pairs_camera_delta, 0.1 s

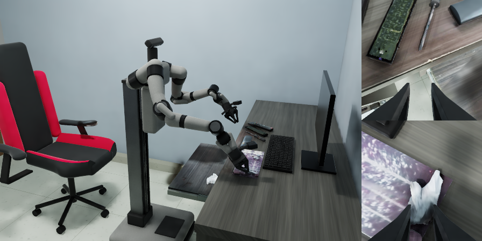R 309 233 1510, 57 74 36, 15 33 -93, 25. L 357 5 2063, 49 85 -20, -70 24 -67, 25. Base. Camera 877, 0 -94 -34

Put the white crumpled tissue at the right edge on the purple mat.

R: position x=+0 y=+0 z=+2 rotation rx=-0.2 ry=+0.1 rz=+0.3 grip=-25 | L: position x=+0 y=+0 z=+0 rotation rx=+0.0 ry=+0.1 rz=+0.1 grip=+2 | base forward=+0 left=+0 turn_left=+0.0
